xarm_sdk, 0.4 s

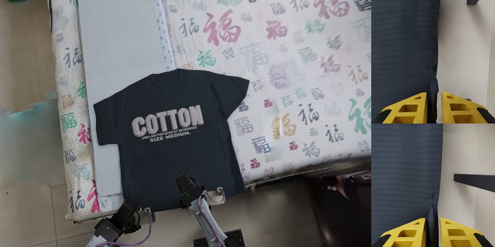R 190 -260 54, -11 -32 -94, -99 -1 12, 9. L 186 22 56, 1 -35 -94, -100 -2 -1, 9. Camera 285 -187 1200, 21 -5 -98, -20 -98 1
right.set_servo_cartesian([190.3, -259.9, 54.2, 172.8, -18.4, -87.4])
right.set_gripper_position(80)
left.set_servo_cartesian([186.0, 21.6, 55.5, -179.7, -20.7, -89.1])
left.set_gripper_position(79)

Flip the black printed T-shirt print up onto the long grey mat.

right.set_servo_cartesian([190.9, -263.9, 38.9, 174.0, -19.6, -87.6])
right.set_gripper_position(3)
left.set_servo_cartesian([189.9, 21.9, 39.2, -182.9, -21.3, -87.8])
left.set_gripper_position(0)
